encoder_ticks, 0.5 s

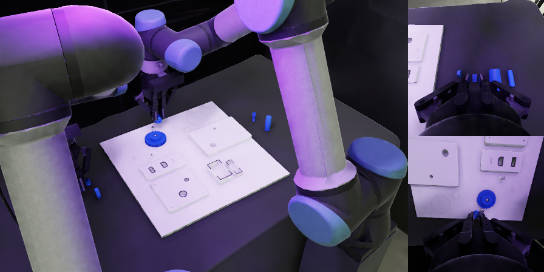R joints -178 -65 104 -130 -90 186, 582 -100 68, 1 0 -100, 8 100 0, 14. L joints -198 -61 100 -101 -95 171, 497 209 43, -47 6 -88, 13 99 0, 24. Camera -272 427 835, 59 -48 -65, -63 -77 0
21,1314,3234,568,1025,4164,14,-202,1356,3182,902,969,3993,24

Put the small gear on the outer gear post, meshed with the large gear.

45,1323,3222,574,1024,4187,0,-202,1356,3182,902,969,3993,24
